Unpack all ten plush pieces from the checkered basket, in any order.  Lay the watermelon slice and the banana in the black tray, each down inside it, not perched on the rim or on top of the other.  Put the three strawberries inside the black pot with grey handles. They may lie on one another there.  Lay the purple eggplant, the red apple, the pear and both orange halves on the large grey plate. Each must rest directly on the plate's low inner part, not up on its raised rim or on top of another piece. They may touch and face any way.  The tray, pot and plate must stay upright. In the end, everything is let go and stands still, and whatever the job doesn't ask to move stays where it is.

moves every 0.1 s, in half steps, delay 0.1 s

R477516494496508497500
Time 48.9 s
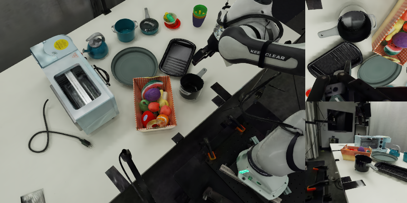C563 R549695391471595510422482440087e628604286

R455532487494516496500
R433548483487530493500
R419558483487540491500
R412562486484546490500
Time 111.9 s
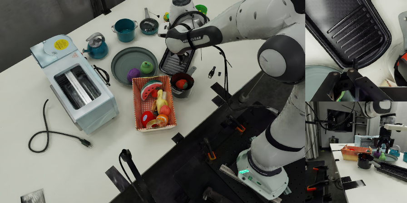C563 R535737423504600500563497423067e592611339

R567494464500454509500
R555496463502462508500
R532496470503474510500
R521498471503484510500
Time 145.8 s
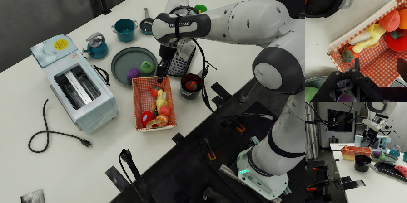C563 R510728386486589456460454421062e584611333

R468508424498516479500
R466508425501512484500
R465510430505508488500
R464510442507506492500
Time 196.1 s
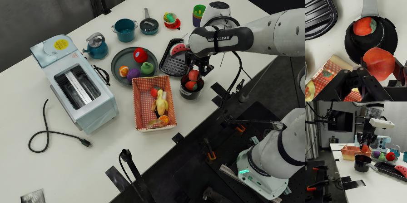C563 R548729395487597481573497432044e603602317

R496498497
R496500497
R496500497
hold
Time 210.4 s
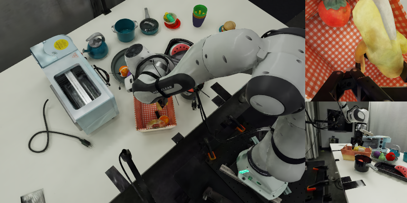C563 R505739366523597488581474448060e576610322

R516422566502500504490
R528436582501500506490
R544456592499504512490
R553470594497506515490
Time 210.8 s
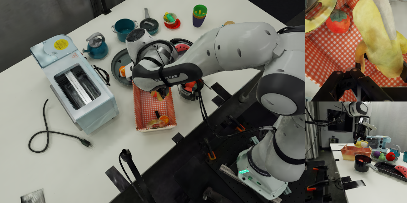C563 R509730376520597487580476445060e581608322

R555482591493510522490
R558490587492510524490
R557498585493512526490
R555504586494512528490
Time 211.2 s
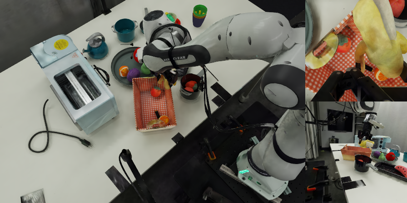C563 R517728386511598481578480441060e584607324

R549512587494512528490
R544516592496512527490
R537522595496512527490
R533530600496512527490
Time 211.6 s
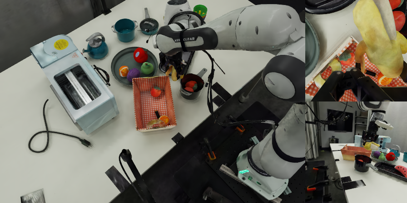C563 R525728397497597475575486435060e587608327

R528540607495512525490
R522546614494510523490
R517550622496508518490
R514552621498506514490
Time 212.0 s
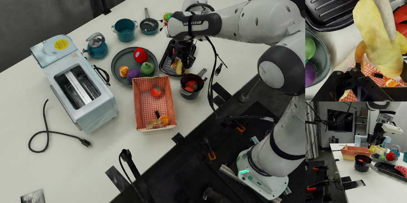C563 R530733410482594471570492429060e587611334

R507542593499500507490
R503538586
R501534578
R501530578
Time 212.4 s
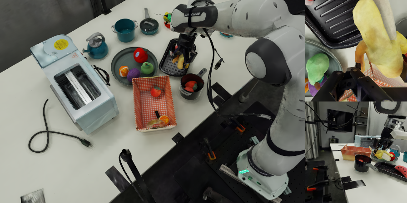C563 R531737418480594471569493428059e584615341

R504526565
R506526560
R506524555
R507522553
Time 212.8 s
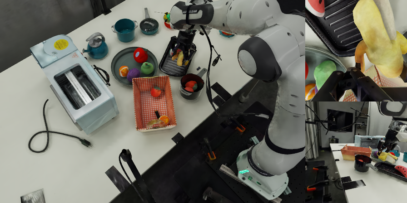C563 R532740424480594471570493428059e582619345

R505520549
R506520546
R505520545
R507520544
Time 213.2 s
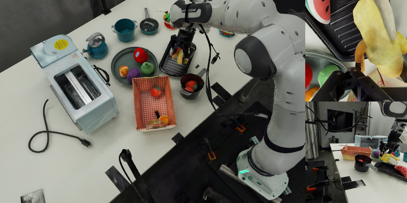C563 R532741427480594471570493429059e581621348

R507520544
R506516538
R504514534
R503510528
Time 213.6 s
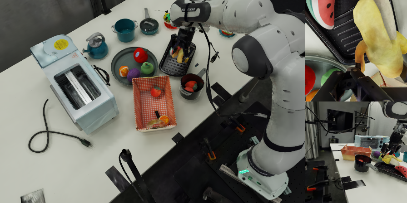C563 R532743430480594471570492429059e581622350

R504510525
R503508523
R505510522
R504510521
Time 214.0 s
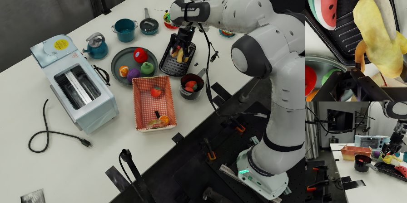C563 R532743431480594471570493429059e580624351

R504508516
R503504510
hold
hold
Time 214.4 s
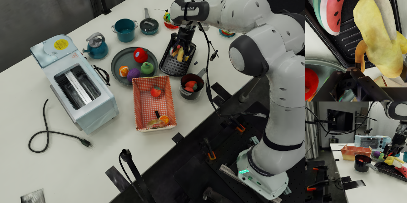C563 R533744433480594471571493430059e580625352

R498496496
R500498496
R500498496
R500498496
R500498496
R500498496
R500498496
R500498496
R495520489501502502490
R492536484
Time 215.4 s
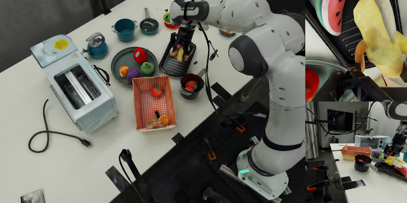C563 R532744433480593470571493430059e580625352

R489548483499502503490
R491544491
R492544497
R491542500
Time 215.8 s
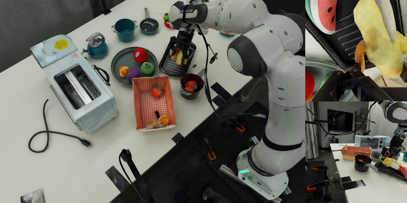C563 R532749430479593469570492429059e579626353

R489540501
R489536501
R490534503
R490532503
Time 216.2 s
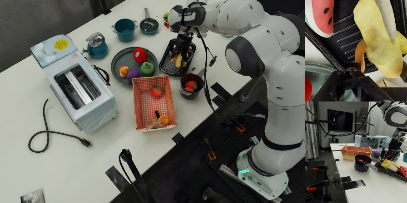C563 R531752429479593468570492429059e578627354

R492532502
R492532502
R493526504
R494520505
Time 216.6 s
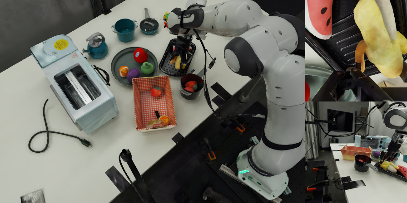C563 R530755428479593468570492429059e577628354

R495516507
R495514507
R496512505
R497508504
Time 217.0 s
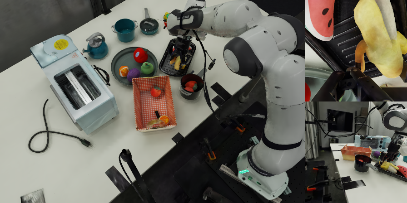C563 R530756429479593470570493429059e577628354

R501504502
hold
hold
hold
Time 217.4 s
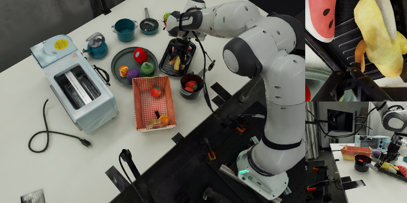C563 R530757429479593471570494429059e577629354

hold
hold
hold
hold
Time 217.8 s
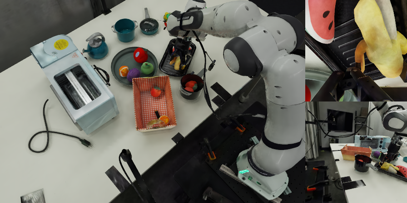C563 R530757429478593471570494429059e577629355

R497498499500498500522
R500498500500500500522
R500498500500500500522
R500498500500500500515
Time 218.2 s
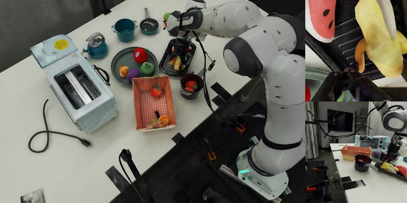C563 R530757429478593471571494429075e577629355

R500498500500500500505
hold
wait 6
R492472493
R483446484
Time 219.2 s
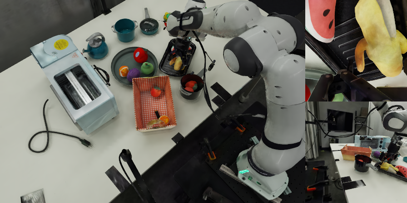C563 R530757429478593471571494429081e578628354

R475426468
R475416450
R481424427495504491500
R490436409492506484500
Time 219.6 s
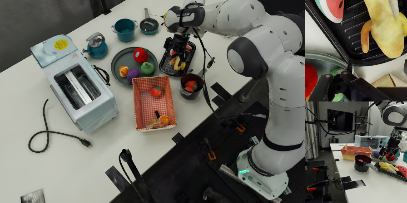C563 R524746427476593472571497429081e579624350

R499448397490510476500
R505458394487512471500
R509462394487514466500
R510464396489516465500
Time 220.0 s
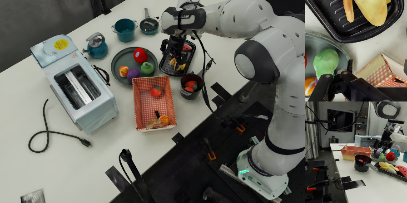C563 R520739412484593467565485426081e580617341

R513466397489516465500
R514466399491516464500
R513468402490516463500
R511470402492516462500
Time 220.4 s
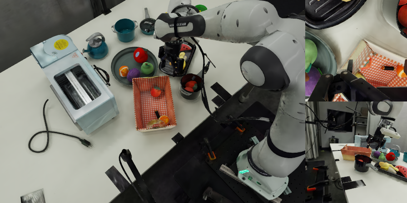C563 R519734399493593463558474423081e580614336

R507474404493516463500
R503478404494516462500
R499482406494516462500
R495486406496516462500
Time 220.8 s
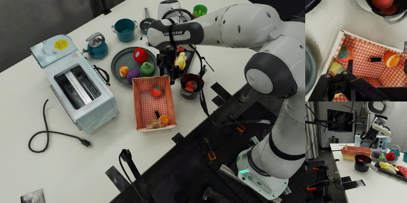C563 R515731384505591459546461420081e579612331

R503490436498512470500
R502496443499510471500
R504498451500510473500
R502498452501510475500
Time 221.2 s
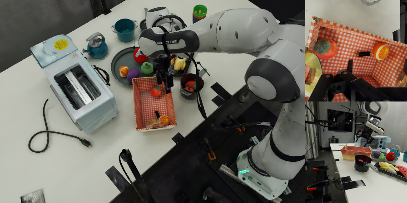C563 R513730374511589456538455419081e578611329

R505500466501506479500
R503502471503504483500
R506502477502502486500
R506504477502502486500
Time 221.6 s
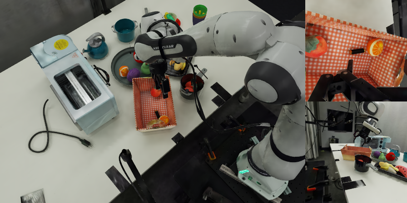C563 R510730370513588455535454418081e577611328

R507504478503502487500
R505504479503502487500
R506506481503502487500
R506506481503500487500
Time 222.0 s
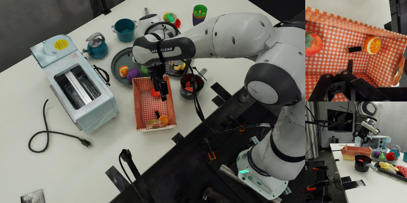C563 R509730367515588455533453418081e577611327

R506506481502500490500
R507504487502500490500
R510504493502502490500
R512504496502502490500
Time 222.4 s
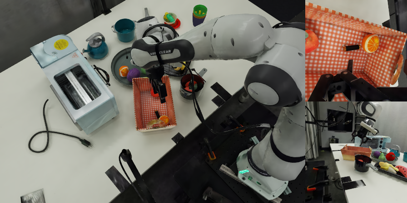C563 R508730365515588455533453419081e577611327

R513504498502502490500
R513504498502502490500
R513504498502502490500
R511504499503500492500
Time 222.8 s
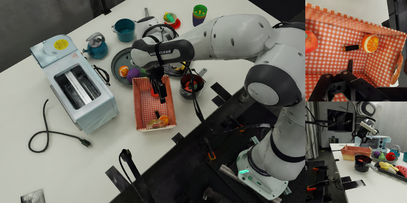C563 R509730365517588455532452418081e576611327

R509504500504500494500
R505504502
R504502503
R502500504
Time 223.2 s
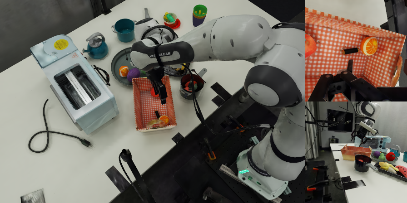C563 R510731365519588456531452418081e576611326

R502500504
hold
hold
hold
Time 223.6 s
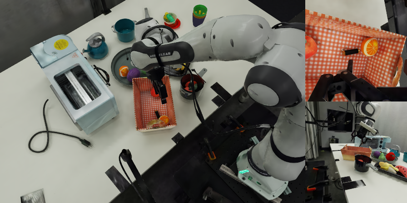C563 R510731365519588456530452417081e576611326

hold
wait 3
R505528493498502501484
R512556483498506501484
R514580475496508502487
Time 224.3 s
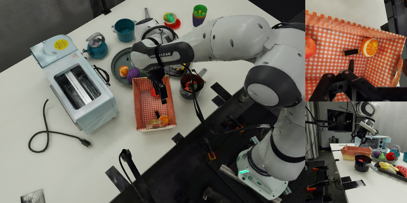C563 R512734364520587456529452418066e575612327

R510594466495518503500
R502596456493528504500
R497588454491532505500
R494564467494528505500
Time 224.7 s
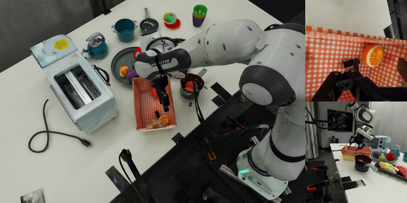C563 R515747358516586451521448417064e573614328

R492550471498522505500
R490538471498516505500
R488534472500514504500
R487530471500510504500
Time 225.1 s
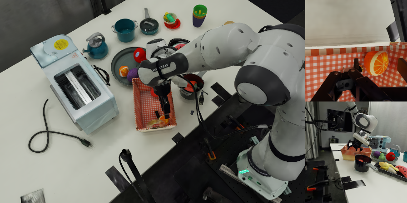C563 R516752355513585449517447417064e572615329

R485528474500510504500
R484526477500510504500
R486524480500510504500
R486524482500508504500
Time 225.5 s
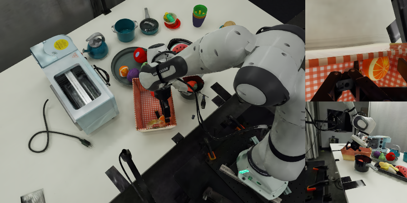C563 R516756352513585448515447417064e571615329

R486522482500508504500
R485522483501508506500
R484516486501508506500
R484512490501506506500
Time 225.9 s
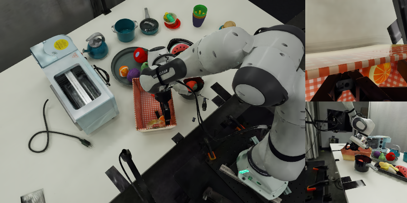C563 R516758350512585448514447417064e571615329

R483508493500506504500
R484506495501506506500
R484506495501506506500
R484506495500506504500
R488506495500504504500
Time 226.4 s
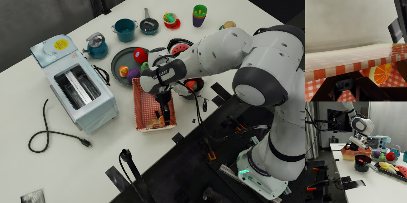C563 R515758350510585448514447416064e570616329

R492504497
R497502499
hold
hold
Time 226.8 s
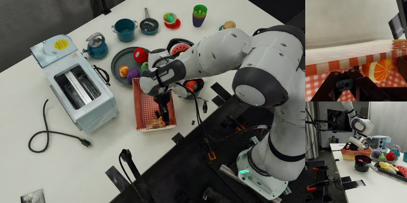C563 R514759349509585448513448416064e570616329

hold
hold
hold
hold
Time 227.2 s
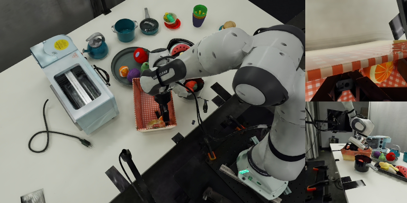C563 R514759349509585448513447416064e571616329

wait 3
R500500500500500500460
R500500500500500500460
R500500500500500500460
R500500500500500500460
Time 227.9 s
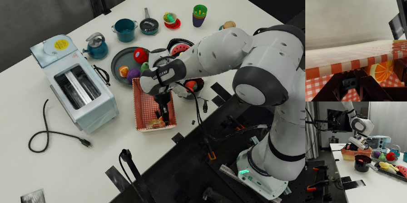C563 R514759349509585448513447416042e571616329

R500500500500500500460
R500500500500500500460
R500500500500500500460
hold
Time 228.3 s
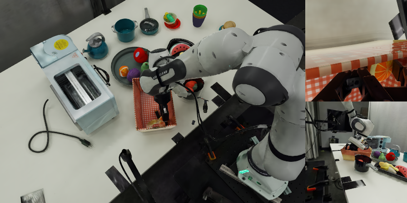C563 R514759349509585448514447416042e571616329

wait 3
R483478511
R465458520
R451438532
R445422537
R448416544
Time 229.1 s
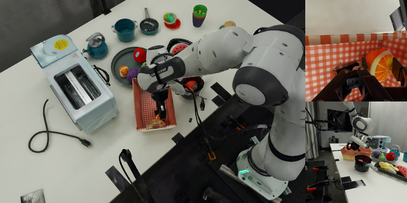C563 R508754352507585448515448416042e571616329

R457416551499500494490
R467420559500500491490
R475422565500500491490
R477428570502500490490
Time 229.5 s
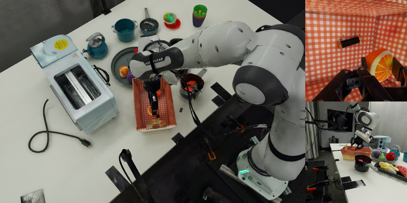C563 R500742359505585448516448416042e571616330

R479432573501500488490
R476442580501500488490
R473450583501498488490
R467464589504498489490
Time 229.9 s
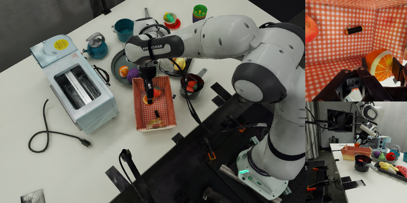C563 R495732368504585448516448416042e571617332

R464472592506498490490
R460482594514494493490
R459488595523492497490
R457494596534488501490
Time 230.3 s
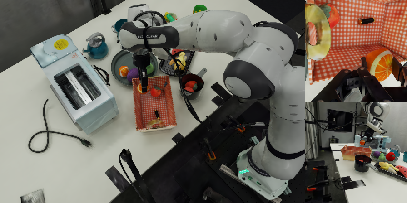C563 R489728380503588452518453414042e568620336

R453498598541486506490
R451504599547484508490
R452510596549484509490
R456516599552482509490
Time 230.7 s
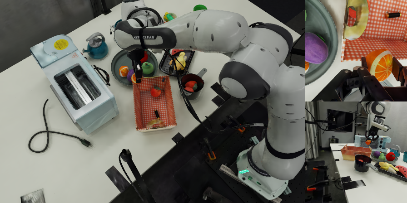C563 R481727392499596471525472407042e566622336

R461522600552482509490
R470528600548482507490
R477532597543484505490
R482536597532488502490
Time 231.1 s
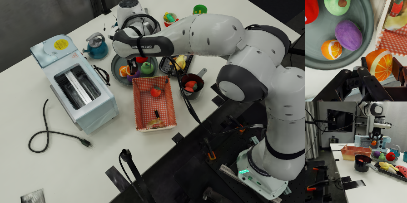C563 R474730406493600493534496406042e564623336

R483538599524492499490
R482540601516494496490
R477540606512496496490
R481530586509496495490
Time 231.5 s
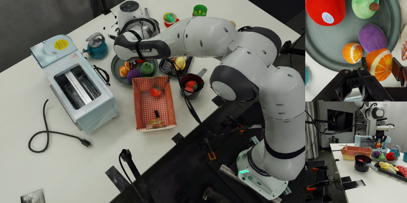C563 R472735418491600501536504407042e560629339

R483530581506498495490
R484528573506498495490
R485524568504498494490
R491518552504498494490
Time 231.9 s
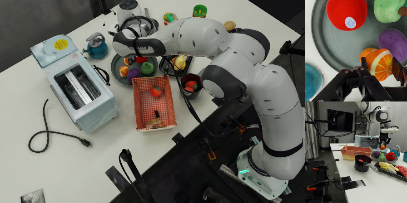C563 R470739427491600503536506407042e557636344

R492516547501498493490
R494514541501498493490
R495512538501498493490
R496512536502498495490
